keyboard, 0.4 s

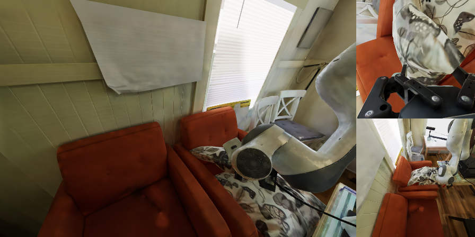R 321 471 368, 40 73 56, -29 68 -67, 87. Camera 548, 2 52 86, 100 -3 0

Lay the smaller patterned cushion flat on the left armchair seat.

-
